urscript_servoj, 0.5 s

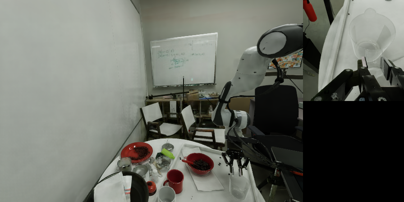R joints -23 44 -7 -127 49 125 4, 350 -92 103, -12 68 -72, 98 20 3, 25. Camera 396 566 647, 55 -80 -24, -83 -55 -7
servoj([-0.3983, 0.7627, -0.1304, -2.2176, 0.8503, 2.1890, 0.0648])
rq_move(178)

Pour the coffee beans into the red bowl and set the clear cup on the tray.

servoj([-0.3940, 0.8337, -0.1228, -2.1659, 0.8676, 2.1965, 0.0844])
rq_move(79)
